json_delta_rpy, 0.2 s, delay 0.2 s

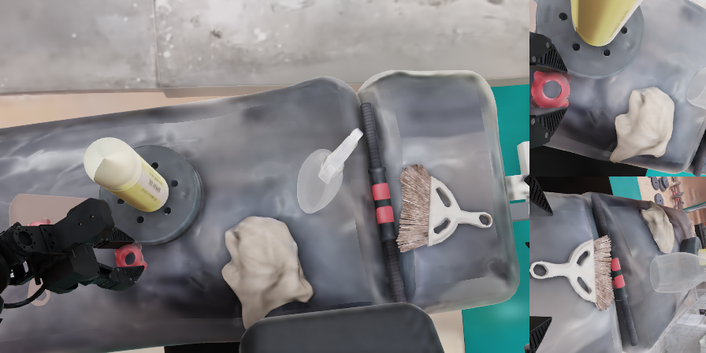R 242 -407 63, 11 77 -62, 97 -23 -11, 108. L 239 251 121, 3 -39 -92, -95 -30 9, 41. Camera 147 43 1085, 20 -2 -98, -12 -99 0

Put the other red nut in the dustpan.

{"left": {"position": {"x": 24.4, "y": 39.2, "z": -23.0}, "rotation": {"roll": 0.3, "pitch": -1.9, "yaw": 3.1}, "grip": 0.00}}
